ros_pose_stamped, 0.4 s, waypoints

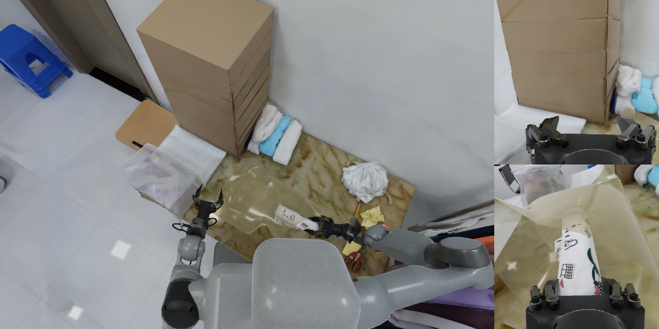R 299 -213 50, 24 80 -55, 86 -44 -27, 64. L 420 224 188, 96 -13 -27, -15 -99 -4, 89. Camera 49 40 1338, 39 3 -92, 4 -100 -1
right_pose: {position: {x: 0.2985, y: -0.2125, z: 0.0500}, orientation: {x: -0.781, y: -0.404, z: -0.330, w: 0.343}}
right_gripper: {position: 0.0644}
left_pose: {position: {x: 0.4205, y: 0.2238, z: 0.1879}, orientation: {x: 0.792, y: -0.069, z: 0.605, w: 0.031}}
left_gripper: {position: 0.0894}

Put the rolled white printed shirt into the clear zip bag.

right_pose: {position: {x: 0.3098, y: -0.1576, z: 0.0390}, orientation: {x: -0.793, y: -0.360, z: -0.385, w: 0.305}}
right_gripper: {position: 0.0261}
